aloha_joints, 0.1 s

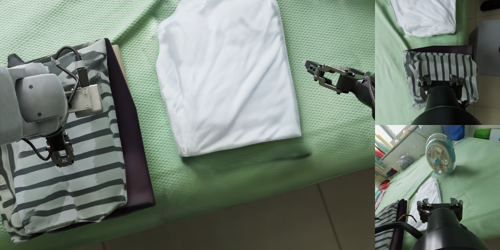R joints -62 36 6 90 88 -20 8, 530 -327 133, 71 27 -66, -11 -87 -47, 87. L joints -37 -74 123 -84 -72 24 12, 506 164 102, 16 0 -99, -99 -3 -16, 88. Camera 126 12 1168, 31 -6 -95, -20 -98 0
[-0.652, -1.293, 2.145, -1.461, -1.249, 0.411, 0.210, 1.00, -1.080, 0.631, 0.111, 1.570, 1.531, -0.348, 0.146, 0.99]

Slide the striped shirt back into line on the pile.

[-0.629, -1.299, 2.147, -1.447, -1.246, 0.405, 0.203, 1.00, -1.077, 0.632, 0.112, 1.572, 1.531, -0.346, 0.142, 1.00]
